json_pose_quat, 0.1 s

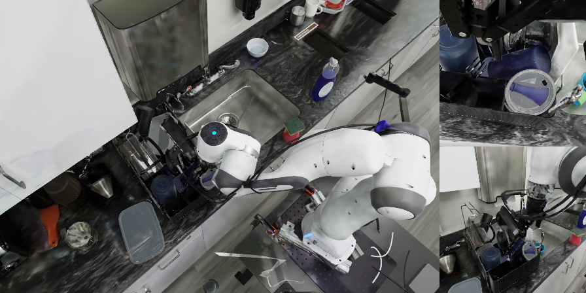R 422 215 284, 16 -5 -98, 2 -100 6, 88. Camera 46 510 1354, 34 -32 -89, -68 -73 0
{"arm": {"position": [0.422, 0.215, 0.284], "rotation": [0.027, 0.996, 0.013, 0.082], "gripper": 0.088}}

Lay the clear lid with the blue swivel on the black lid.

{"arm": {"position": [0.443, 0.212, 0.219], "rotation": [0.019, 0.996, 0.026, 0.083]}}
